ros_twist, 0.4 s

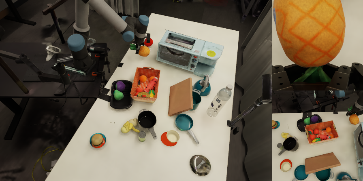R 347 278 78, -15 -8 -99, 33 -94 3, 0. Camera 773 -769 1056, -23 55 -80, 92 38 0

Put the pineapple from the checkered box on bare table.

twist: {linear: {x: -0.002, y: -0.001, z: -0.006}, angular: {x: 0.00, y: 0.00, z: 0.00}}
gripper: {position: 0.000}
